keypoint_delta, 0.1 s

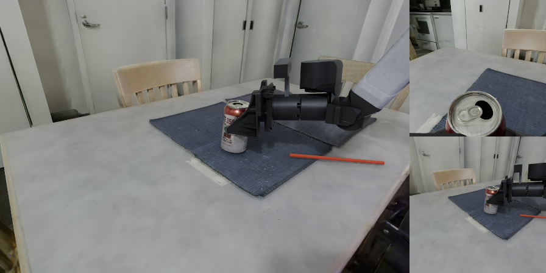R 87 239 519, -91 18 38, 39 1 92, 72. Camera 310, 2 47 88, 100 -4 0

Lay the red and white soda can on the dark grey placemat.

R500500500502500504498501496
